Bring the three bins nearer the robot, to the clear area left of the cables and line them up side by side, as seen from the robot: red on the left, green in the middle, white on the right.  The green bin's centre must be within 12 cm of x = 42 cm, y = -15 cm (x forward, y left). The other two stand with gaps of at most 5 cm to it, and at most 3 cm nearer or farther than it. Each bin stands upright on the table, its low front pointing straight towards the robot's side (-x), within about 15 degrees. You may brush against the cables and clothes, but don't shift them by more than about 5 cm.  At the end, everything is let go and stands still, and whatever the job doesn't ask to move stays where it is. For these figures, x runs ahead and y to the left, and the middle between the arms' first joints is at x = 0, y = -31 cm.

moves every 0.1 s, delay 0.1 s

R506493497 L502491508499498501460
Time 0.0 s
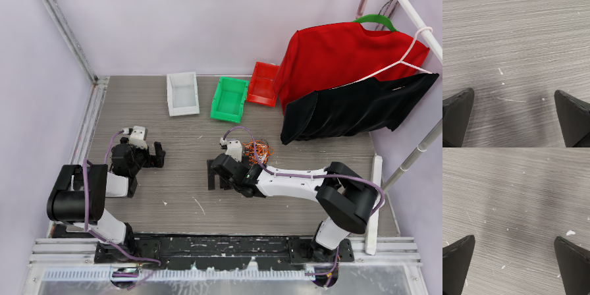C560 R501731352472575560596519521089 L435734384522540589598492479089

R513485494 L504481516497496501460
R519481490 L506470528496493502469
R522477489 L508458540497491502495
R522480489 L507460539495489502500
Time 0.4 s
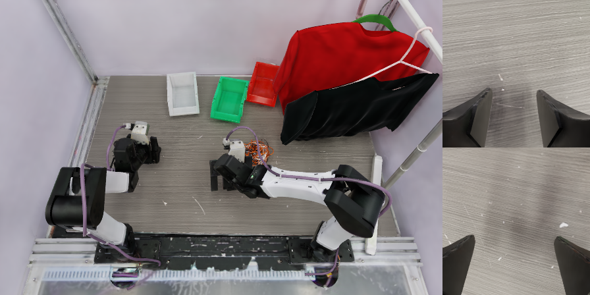C560 R504728350472575560596519522089 L436730388519543588598494482048

R524487489 L505471535490486502500
R527492489 L504478533488485503500
R528494488 L505481535487484503500
R521495492 L502491523488487502500
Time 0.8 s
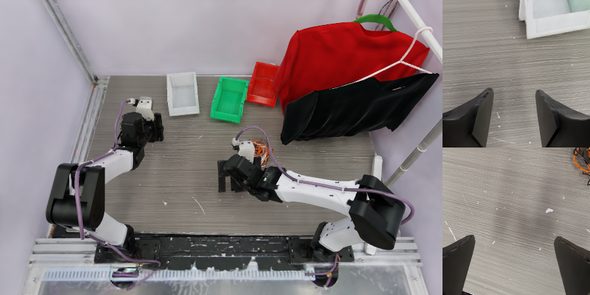C560 R510723347471575560596520521089 L440718401509547588600496491047

R517496493 L502494523489487502500
R516498494 L502493526490488502500
R519499492 L507487538491487502500
R515498494 L507487529494490502500
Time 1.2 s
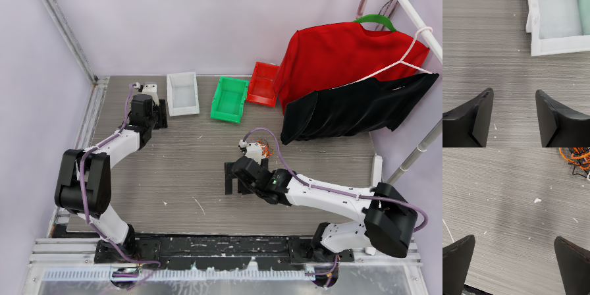C560 R515722344471575560596520521089 L441716410499556583600499502047

R509497497 L506491528495492501500
R505500500 L506495528496494501500
R504502500 L508493537497495500500
R503502500 L509495537499496500500
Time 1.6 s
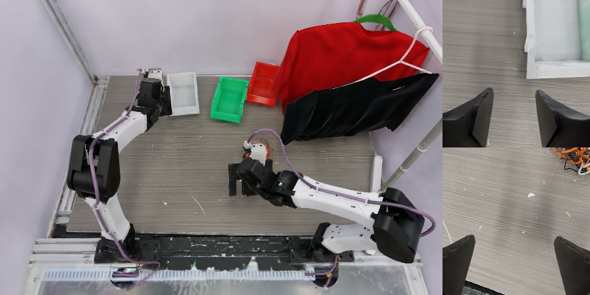C560 R518721343472575560596520521089 L443714420493560580600501508047

L509496530
L509496524
L508495521
L508494519
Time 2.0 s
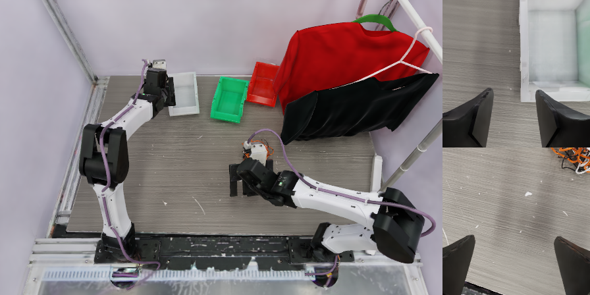C560 R518721343472575559596518522089 L445715429491561578599502510047

L507493515
L506493514
L506494513
L507494514
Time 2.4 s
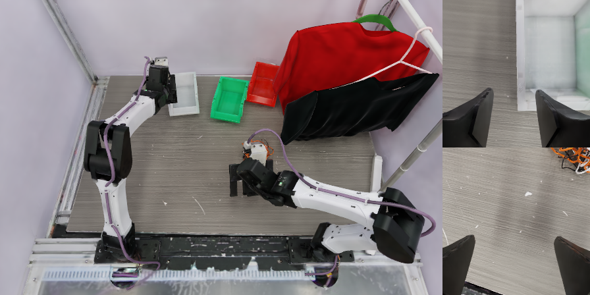C560 R518721343472575559596518522089 L446715432491562578599502510047

L507494515
L506494514
L506493511
L505492508
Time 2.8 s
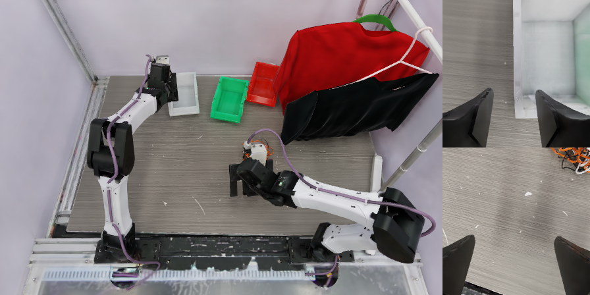C560 R518721343472575559596518522089 L446716435491562578599502510047

L505491506
L505490506
L505490507
L504491506
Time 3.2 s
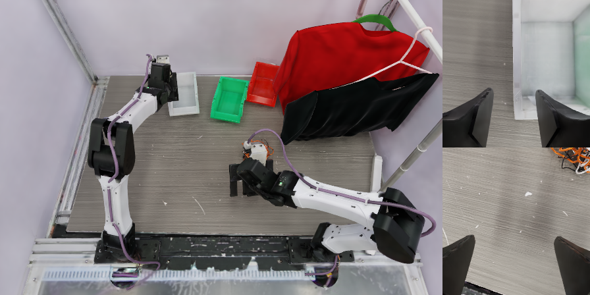C560 R518721343472575560596518522089 L447716436491562578599502510047

L502495504
L500500501
L499502500
hold
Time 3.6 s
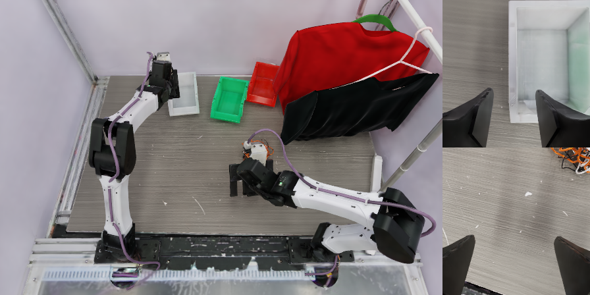C560 R518721343472575560596518522089 L447714437490560579599501511047

hold
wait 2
L498505509
L495510519
L494518526
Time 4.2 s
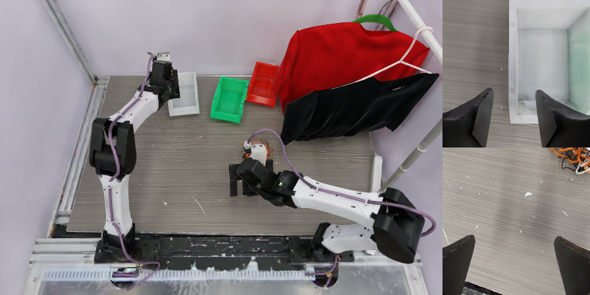C560 R518721343472575560596518522089 L448715438490560579599501511047

L492524526
L492519517
L492515515
L495509514
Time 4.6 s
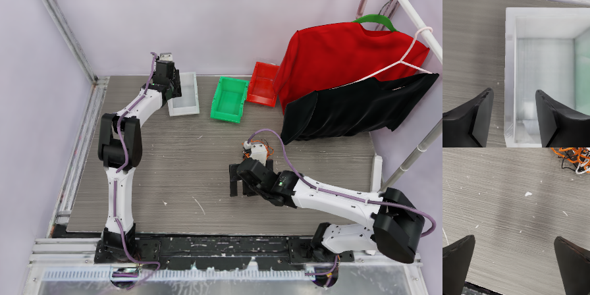C560 R518721343472575560596518522089 L447723444489562578599502513047

L497507515502503499500
L498509514502503499500
L497507511502503500500
L497504511502502500488
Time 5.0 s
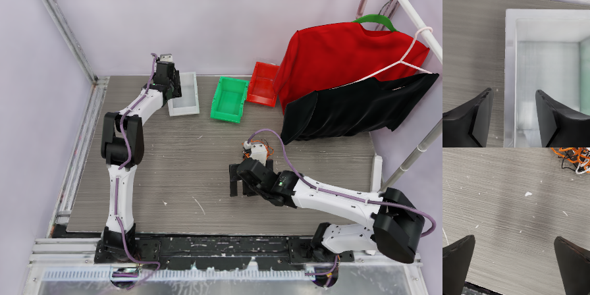C560 R518721343472575560596518522089 L447726447489562577599501513047

L497501511503502500488
L497500512503502500491
L496503511503503500500
L496505511502503500500
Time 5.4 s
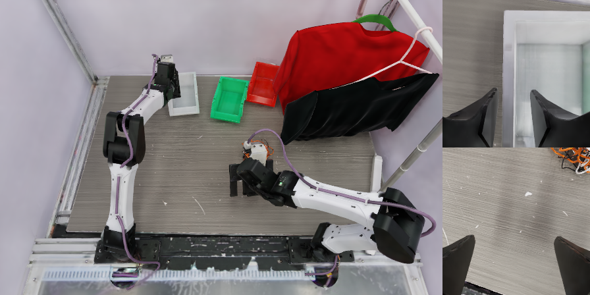C560 R518721343472575560596518522089 L447728449489562578599501513035

L496503509502503500500
L496500508502502500500
L497496507503502500500
L497495506503502500500
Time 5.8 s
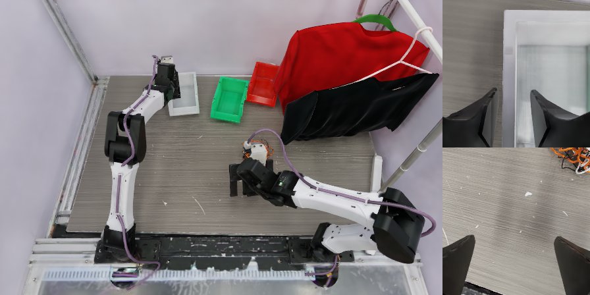C560 R518721343472575560596518522089 L446731450489563577599501513035

L497496506503502500500
L497496505503502500500
L497496505502502500500
L498498503
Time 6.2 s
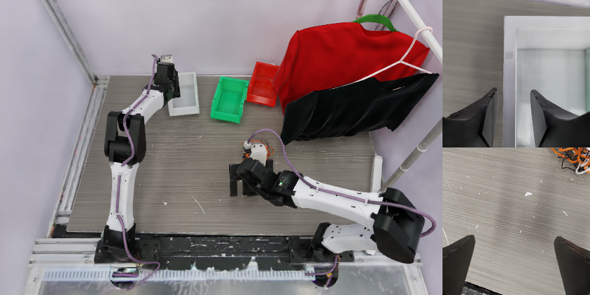C560 R518721343472575560596518522089 L446730451490561578599501512035

hold
hold
hold
hold
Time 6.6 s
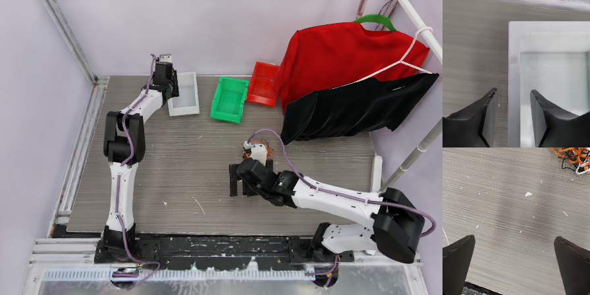C560 R518721343472575560596518522089 L445729451490561579599501511035

L501500500500500500466
L501500500500500500466
L501500500500500500478
L500502498499500501491
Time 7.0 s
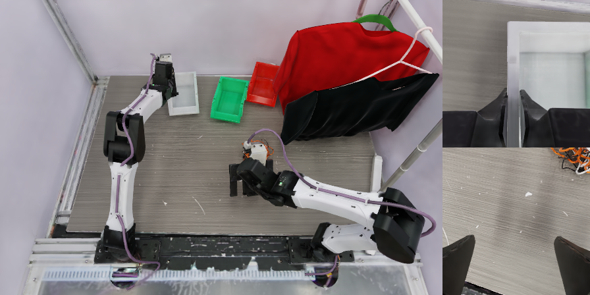C560 R518721343472575560596519522089 L446729452491560579599500511010

L500502498499500501491
L500502498499500500491
L500493496
L501484494
L503472480
L504460467
L505454455500501500491
L508448452
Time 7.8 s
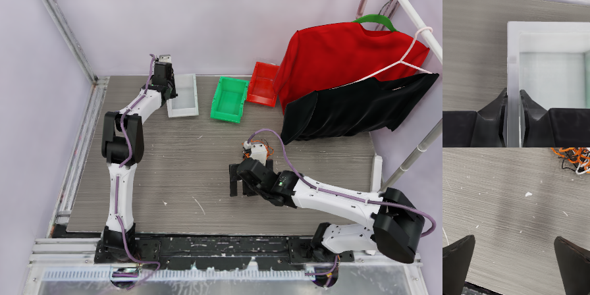C560 R518721343472575560596519522089 L445728447491563577599501510010

L510448455504502500491
L508462469504501500491
L507471467502501500491
L507477463501501500491
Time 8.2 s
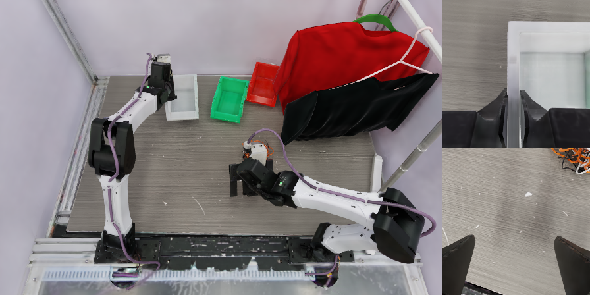C560 R518721343472575560596519522089 L448715436494561579600501507010

L508479454
L508476464
L510472465504501499491
L511476463504501499491
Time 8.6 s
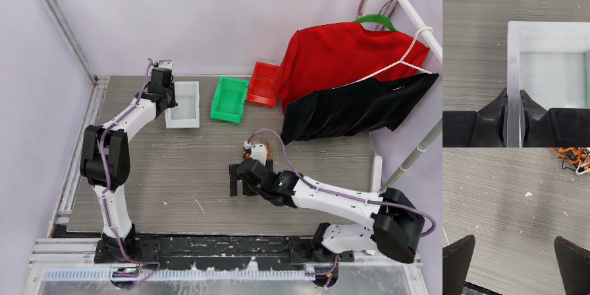C560 R518721343472575560596519522089 L450712425495563578600502505010

L512483453
L511484465503500499491
L514485466504499498491
L513491465503499497491
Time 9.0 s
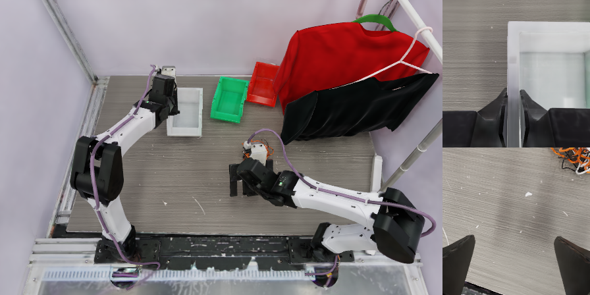C560 R518721343472575560596519522089 L454708415498562578600503501010

L515498456502498498491
L513495467503498497491
L515498471504497497491
L515504473504496497491
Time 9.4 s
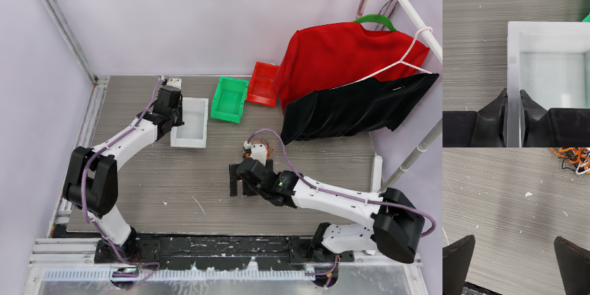C560 R518721343472575560596519522089 L459709404499563578600504498010

L517513467503496497491
L521521468503497497491
L518520476505496496491
L513518485506494496491
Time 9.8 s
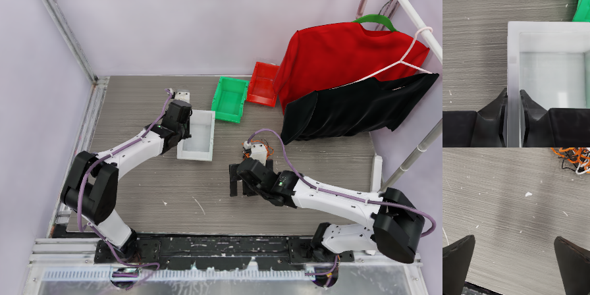C560 R518721343472575560596519522089 L465717394500565576600505496010

L509512492506494496491
L507511497506494496491
L504514499505495496491
L502517497503495497491
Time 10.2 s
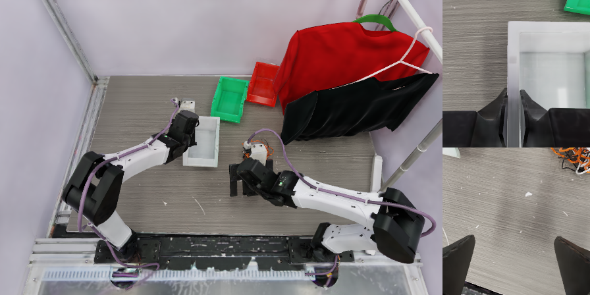C560 R518721343472575560596519522089 L469721391500562578600503497010

L501517496502496498491
L502513497502496498491
L502510497503496498491
L500510497502496498491
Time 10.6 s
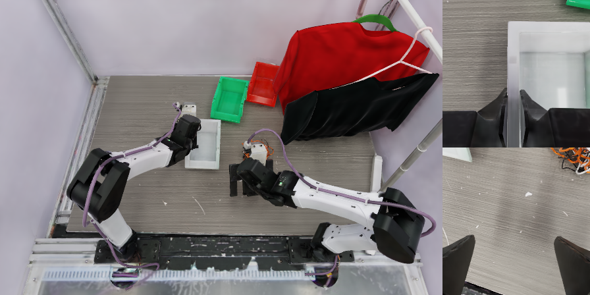C560 R518721343472575560596519522089 L470725391500562579600503498010

L499511496502496498491
L498512496502496498491
L498510496501497498491
L498507496501497499491
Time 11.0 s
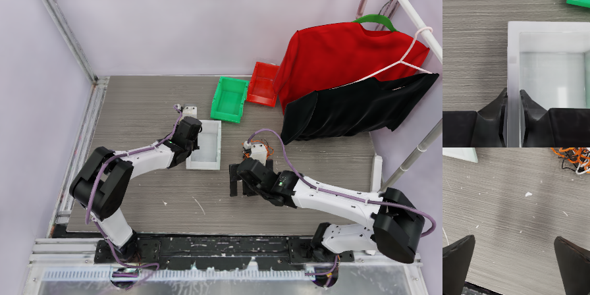C560 R518721343472575560596519522089 L470727391500561579600503498010

L499504496501497498491
L499503496501497498491
L499503496501497498491
L498503496501497499491
L498503496501497499491
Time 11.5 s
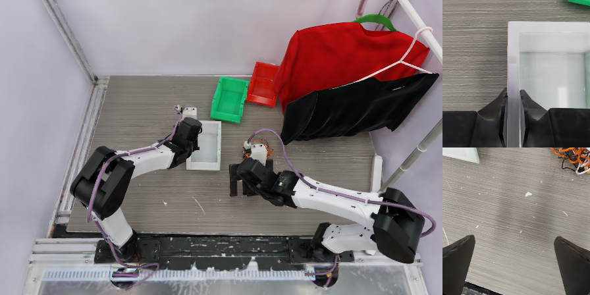C560 R518721343472575560596519522089 L470728391499561579600502499010

L498502497
L498501498
L498500498
L498500499
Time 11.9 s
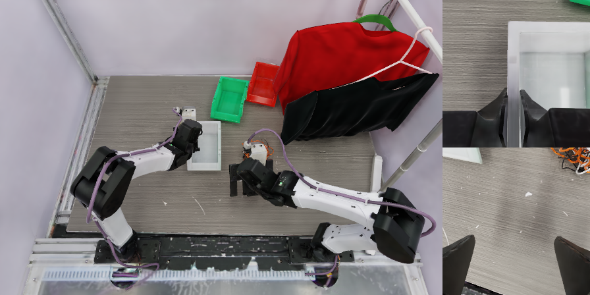C560 R518721343472575560596519522089 L470729391499560580600500501010

L498500499
L498500499
L498500499
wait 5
L499500499500500501538
L499499499500500501538
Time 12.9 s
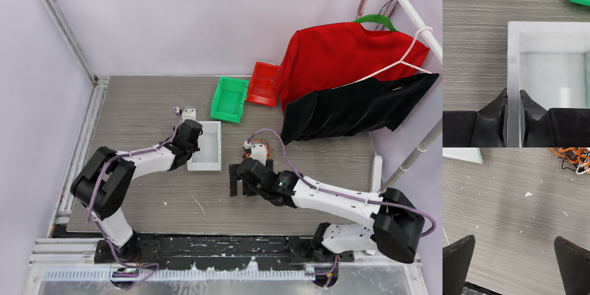C560 R518721343472575560596519522089 L470729391498560580600500502012

L499490501500501501533
L501481504
L504467510
L508456518501502498500
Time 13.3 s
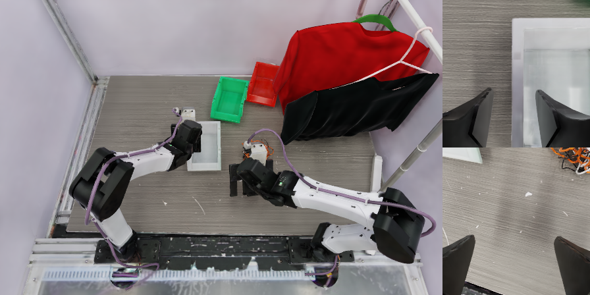C560 R518721343472575560596519522089 L469728389496561579600503502047

L514451529503505497500
L517454534503508497500
L519466537502511498500
L522475540502513498500
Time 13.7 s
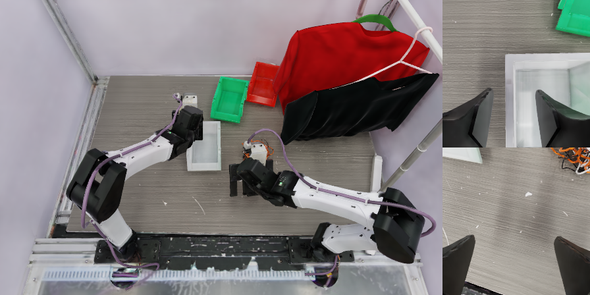C560 R518721343472575560596519522089 L472714397499558582600502499047

L522488535500513499500
L524497536500513500500
L526497539500514499500
L529494545502514498500
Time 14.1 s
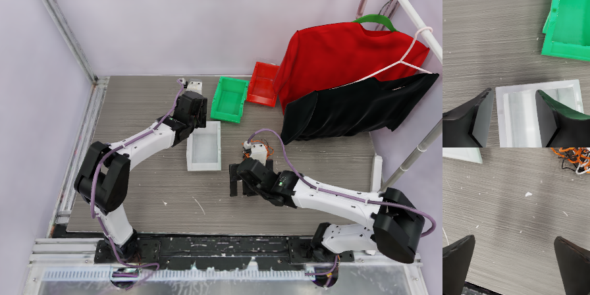C560 R518721343472575560596519522089 L476710406506557582600503491047

L530495548502512497500
L530498548502510497500
L529500545501508497500
L522501534500507498500
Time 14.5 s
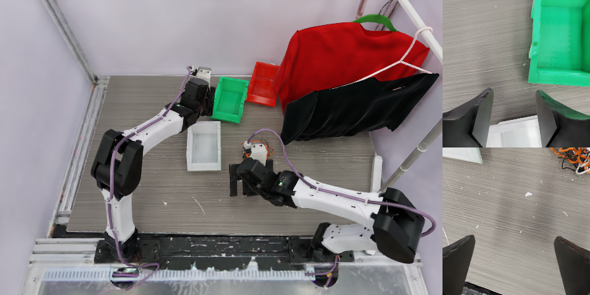C560 R518721343472575560596519522089 L484709419513555583599503483047

L518503528500505498500
L515503525500504498500
L515502527500503497500
L514504525500503497500
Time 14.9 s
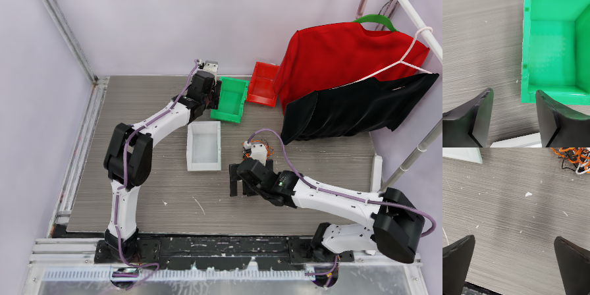C560 R518721343472575560596519522089 L488711427514555582598503481047

L512504521500503498500
L509503517500503498500
L509501516500503497500
L508501516500503497500
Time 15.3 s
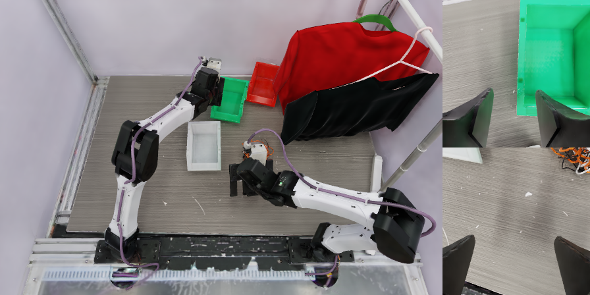C560 R518721343472575560596519522089 L491712431514556582598503480047

L509501516500503497500
L508503516500503497500
L508504515500503497500
L507503512500503497500
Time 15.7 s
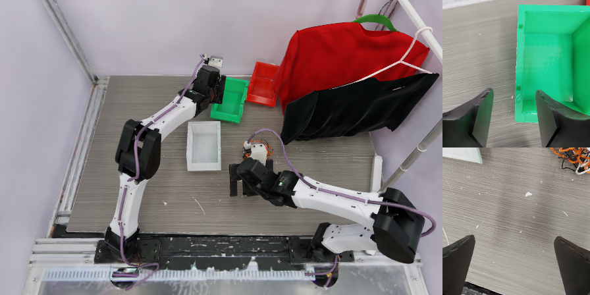C560 R518721343472575560596519522089 L492712433515556582598503480047

L506501510501503497500
L505499509501503497500
L505498509501503497500
L505498509501503497500
L505498509501503497500
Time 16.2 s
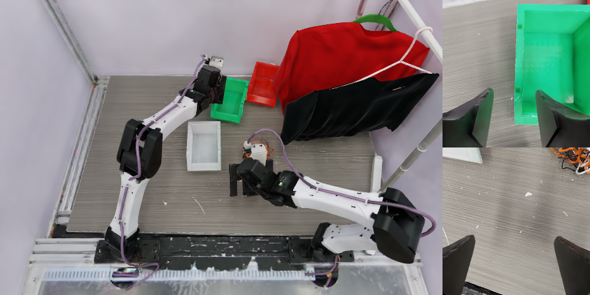C560 R518721343472575560596519522089 L492713434515556582598503480047

L504499508501502497500
L503500506
L503500503
L503498502
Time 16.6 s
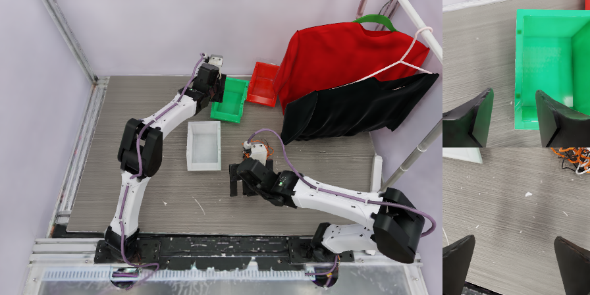C560 R518721343472575560596519522089 L492714436517556581598502479047

L502497501
L502497501
L501497501
L501497501
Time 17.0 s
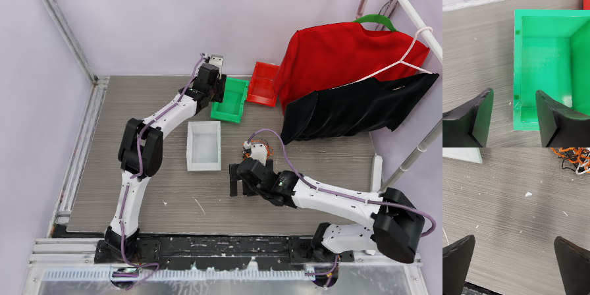C560 R518721343472575560596519522089 L493714436517556581598501478047

L501498501
hold
hold
hold
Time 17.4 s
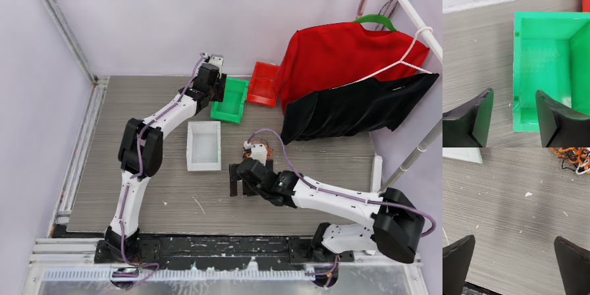C560 R518721343472575560596519522089 L493713436518555582598501478047

L503510509
L505519518500501500500
L505520517
L503528514
L500527512
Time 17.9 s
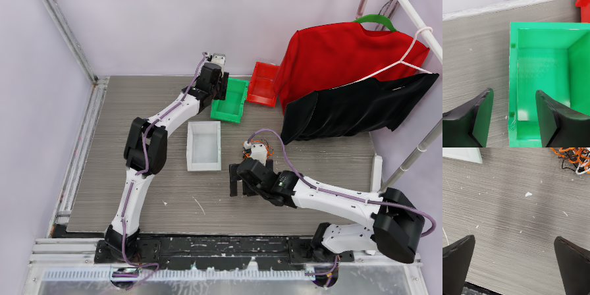C560 R518721343472575560596519522089 L495717441518554582598500478047

L501519514
L501516514
L499514510
L499512508500501501487
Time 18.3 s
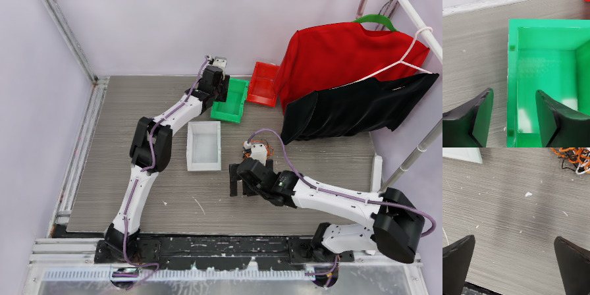C560 R518721343472575560596519522089 L496723444518555582598500478047

L499510507500501501487
L499509507500501501491
L499509507
L498511506
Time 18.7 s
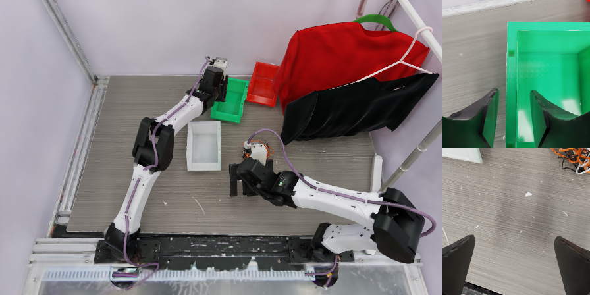C560 R518721343472575560596519522089 L497726446519554582597500478034

L498512506
L497510504
L497507502
L497505501
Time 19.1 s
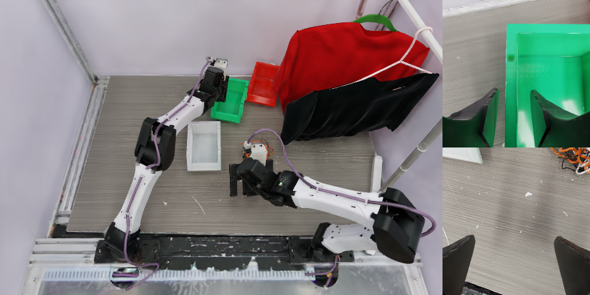C560 R518721343472575560596519522089 L497728448519554582597500478034

L497503501
L497503501
L497503501
L497503500
L498503500
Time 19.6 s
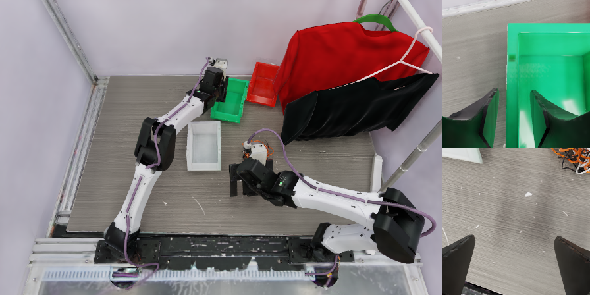C560 R518721343472575560596519522089 L497728448519555582597501477034

L499503500
L500502499
L500502499
hold
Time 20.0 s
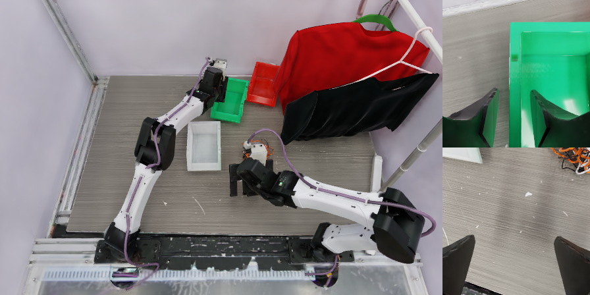C560 R518721343472575560596519522089 L496729448518555582597501477034

hold
hold
L500500499500500500466
L500500499500500500466
L500500499500500500478
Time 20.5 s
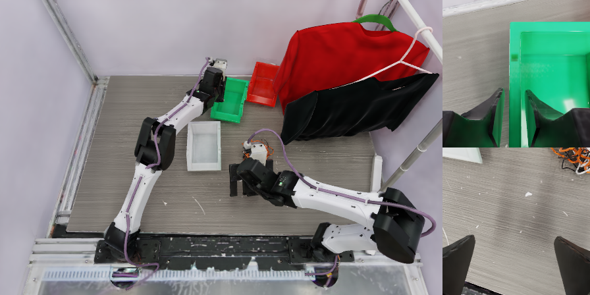C560 R518721343472575560596519522089 L496729448519555582597501477016

L499501498499500500492
L499502498499500501491
L499502498499500501491
L494492497
L490483496
L476468493499499501491
L463453490499498501491
L449439485500496500491
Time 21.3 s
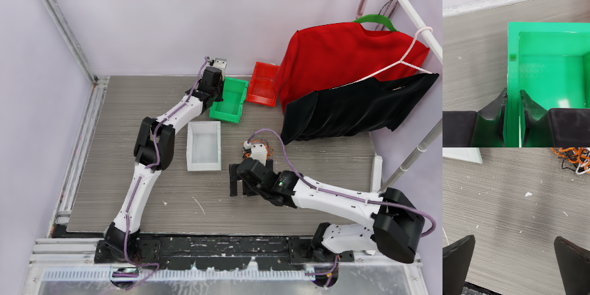C560 R518721343472575560596519522089 L494728447519556581597501476010

L460442490502497499491
L460437490504496498491
L461440484504496498491
L454447473501495498491
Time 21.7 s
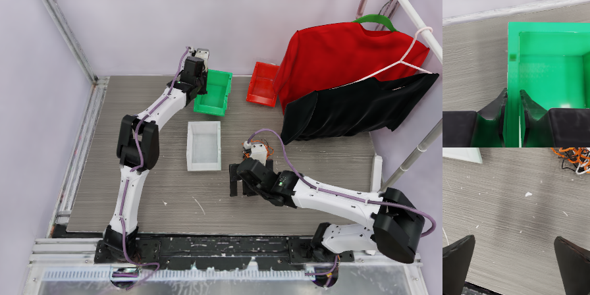C560 R518721343472575560596519522089 L478715446513556582599502483010

L455452469501495498491
L457451473503495498491
L461456475504495498491
L475469480503497498491
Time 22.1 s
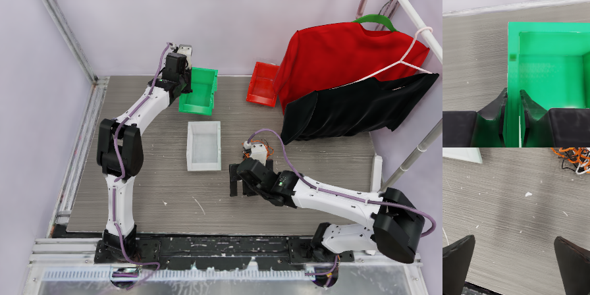C560 R518721343472575560596519522089 L465704437508557582599502489010

L477477476502498498491
L475481473502497498491
L470481468502496498491
L475475477504497498491
